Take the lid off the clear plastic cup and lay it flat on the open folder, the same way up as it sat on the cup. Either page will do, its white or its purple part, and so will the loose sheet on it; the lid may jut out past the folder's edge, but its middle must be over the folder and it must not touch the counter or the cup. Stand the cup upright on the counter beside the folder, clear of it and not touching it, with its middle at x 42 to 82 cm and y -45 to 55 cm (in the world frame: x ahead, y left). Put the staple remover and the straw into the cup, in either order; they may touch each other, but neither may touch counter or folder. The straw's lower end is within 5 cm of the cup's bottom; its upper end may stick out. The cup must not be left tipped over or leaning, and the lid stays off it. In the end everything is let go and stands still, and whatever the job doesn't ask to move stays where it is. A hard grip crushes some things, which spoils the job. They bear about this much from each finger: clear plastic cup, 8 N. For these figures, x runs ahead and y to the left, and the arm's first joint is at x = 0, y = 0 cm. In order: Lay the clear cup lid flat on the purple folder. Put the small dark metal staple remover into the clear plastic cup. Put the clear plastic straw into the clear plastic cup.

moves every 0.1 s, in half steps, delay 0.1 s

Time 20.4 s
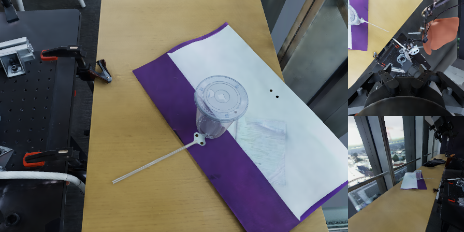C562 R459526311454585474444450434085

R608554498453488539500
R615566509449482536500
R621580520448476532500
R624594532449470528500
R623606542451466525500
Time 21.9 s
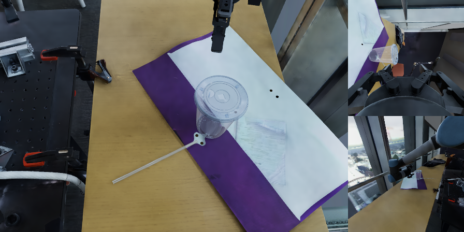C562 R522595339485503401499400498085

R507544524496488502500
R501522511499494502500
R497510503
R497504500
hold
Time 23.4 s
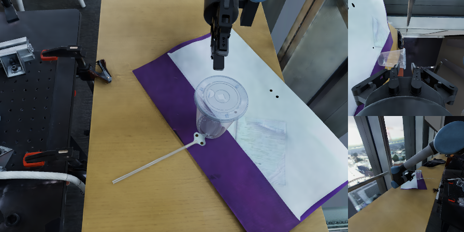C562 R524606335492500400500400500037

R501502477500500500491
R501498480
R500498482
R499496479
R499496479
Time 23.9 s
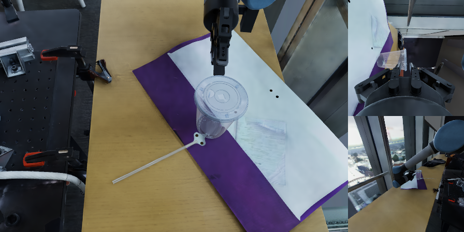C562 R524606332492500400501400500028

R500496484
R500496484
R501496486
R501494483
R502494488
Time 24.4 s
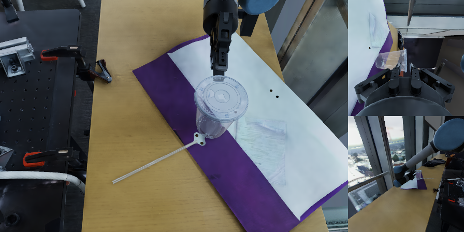C562 R524607329492500400501400500028

R501494493
R501496496
R501496496
R500498497500500500472
R501498498500500500472
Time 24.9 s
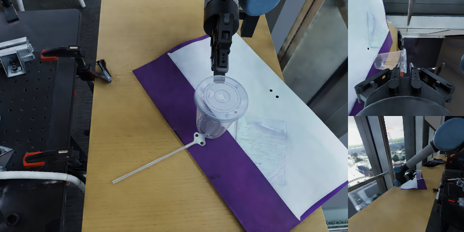C562 R524606328492500400500400500027

R501498498500500500473
R500498500500500500488
R500500500500500500493
R500500500500500500493
R502500501500500500493
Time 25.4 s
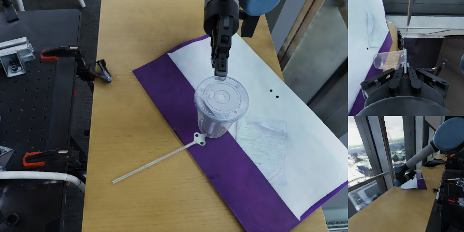C562 R524606328492500400500400500007

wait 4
R498496499
R498490499
R500480500
R500470500
R500474500
R500484500
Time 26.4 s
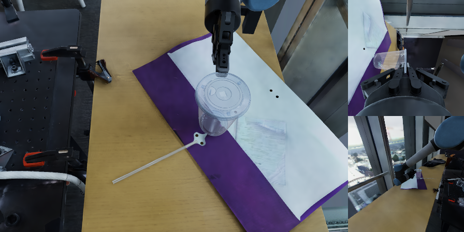C562 R524603327492500400501400500007

R500494500
R500496500
R502496501
R502496501
hold
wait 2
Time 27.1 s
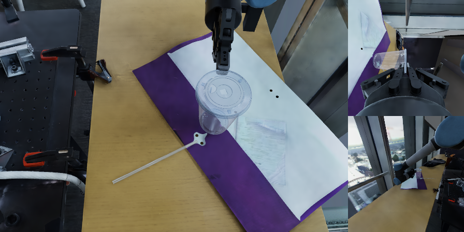C562 R524601327492500400501400500007

hold
R494500501
R476502501
R450506500500502500493
R423508502
R402508499500504500493
R383508497500504500493
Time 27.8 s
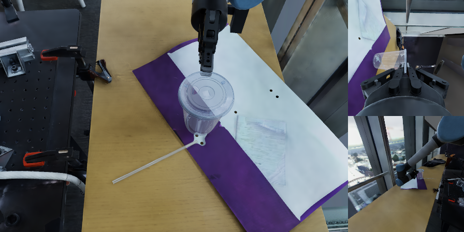C562 R514602327491500400501400500007

R372506495500506500493
R366502493
R368498490500504500493
R382496488
R407498490500504500493
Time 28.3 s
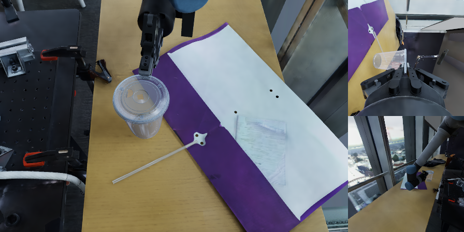C562 R485603325487500401500400500007

R440498494
R473500498
R492500501
hold
hold
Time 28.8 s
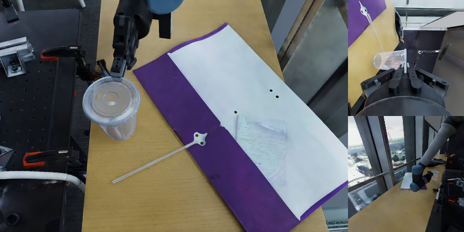C562 R475603324486500401500400500007

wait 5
R500504500
R500508500
R500510500
R500512500
R500512500
R500512500
R500510500
R500510500
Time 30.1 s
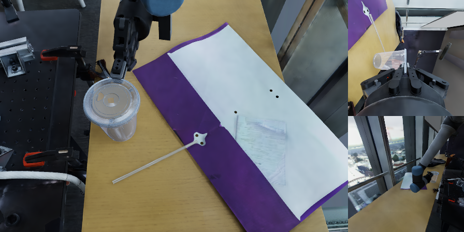C562 R475604324486500401500400500007

R500510500
R500512500
R500512500
R500510500
R500510500
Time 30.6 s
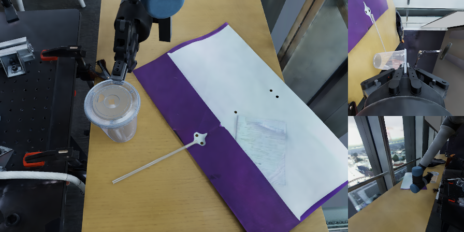C562 R475605324486500401500400500007

R500510500
R498510499
R498510499
R500510500
R500512500
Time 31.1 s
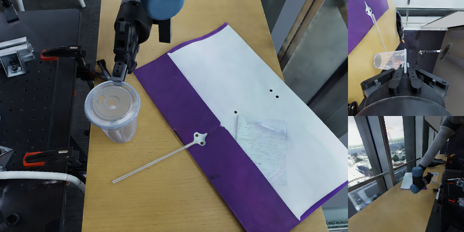C562 R475606324486500401500400500007

R500508500
R498508499
R498506499
R498504499
R498504499
R498504499
hold
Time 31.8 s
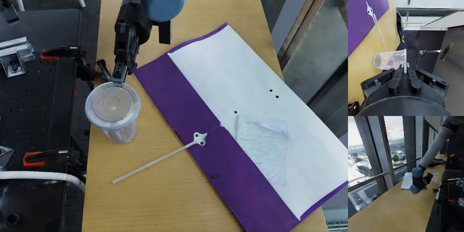C562 R475607324486500401500400500007

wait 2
R500502500503500500493
R500504500506500499493
R500504500508500499493
R500504500510500498493
R500502500505500494493
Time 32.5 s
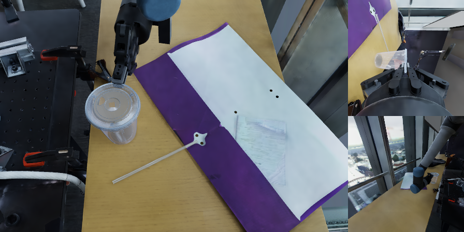C562 R475608324486503401500400497007

R500502500502500491493
R500502500498500490493
R500502500499500492493
R500502500498500490493
R500504500500500490493
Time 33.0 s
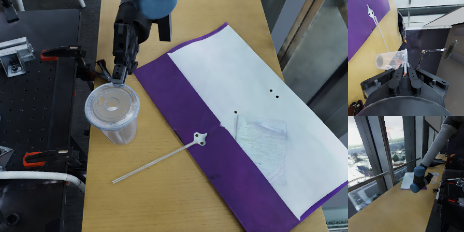C562 R475608324486505401495400496008

R502504501499500489493
R502504501500500490493
R500502500498502490492
R500504500498502490492
R500502500499500489492
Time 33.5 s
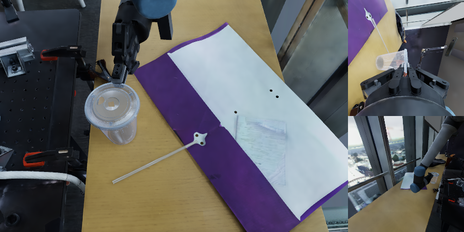C562 R475608324486505401488401497008

R501500498500500490492
R501498498500500490492
R503496500499502489491
R502494501496500492491
R502490504495500496491
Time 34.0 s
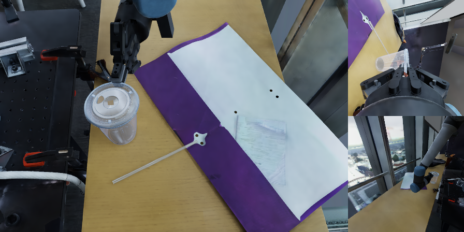C562 R475607324486505401482402498009

R502488507493500499492
R504488508492500501493
R502486510492500506493
R502484510495500512493
R501476508502500523493
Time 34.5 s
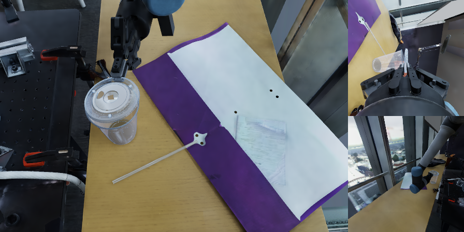C562 R475605326486499401484401503008

R501470506507500532493
R502476504507500526493
R502486504503500513493
R500494503
R500496503
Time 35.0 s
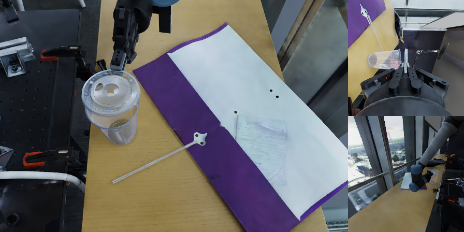C562 R475601326486499401501400501008

hold
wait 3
R506496505504502498493
R520494519510504498493
R542492540517506496493
R561488561525506495493
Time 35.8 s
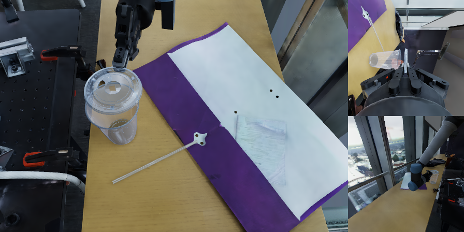C562 R477600329484503401500400497008

R577482576532504493493
R586476587538502492493
R590472589539498493493
R582468586538494495493
R568470572532492496493
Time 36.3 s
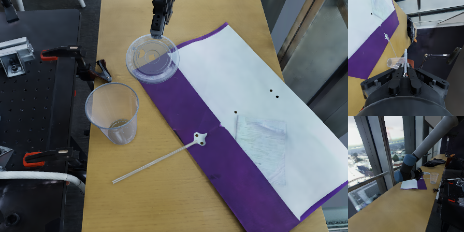C562 R495596346483529406495404471008

R546478548521494497493
R522488523510498498493
R508494506
R502496501
hold
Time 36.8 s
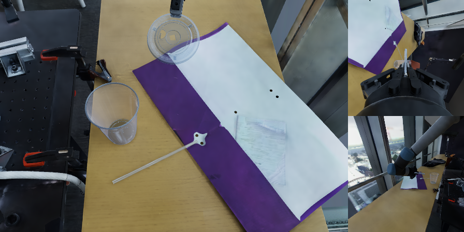C562 R502593354487541410494409460008

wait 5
R504562501
R504678501
R498728499
R495654496
R497552497
R498506499
